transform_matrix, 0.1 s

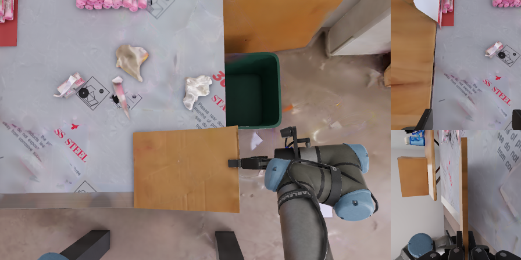R 405 -286 571, -4 96 -29, 0 -29 -96, 6. L 377 377 875, 47 1 -88, 2 -100 0, 88. Camera 448 -206 1320, 7 3 -100, 0 -100 -3
right matrix: 0.999 0.004 -0.038 0.405 0.037 -0.291 0.956 -0.286 -0.007 -0.957 -0.291 0.571; gripper: 0.006
left matrix: 0.882 0.022 0.471 0.377 0.021 -1.000 0.009 0.377 0.471 0.002 -0.882 0.875; gripper: 0.088

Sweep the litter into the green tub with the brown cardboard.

right matrix: 0.999 0.007 -0.037 0.417 0.036 -0.435 0.900 -0.248 -0.010 -0.900 -0.435 0.637; gripper: 0.000
